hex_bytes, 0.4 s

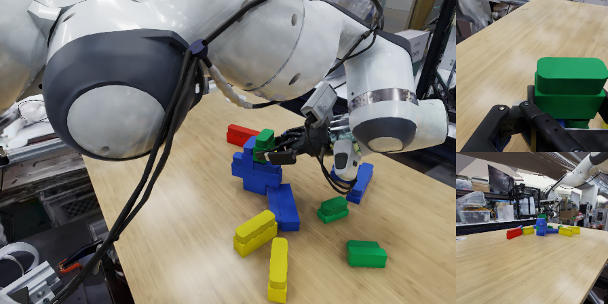R 67 370 568, -80 39 45, 49 2 87, 63. Camera 494, -4 55 83, 100 6 0

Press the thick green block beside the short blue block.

7DE80380D7F87F9808721
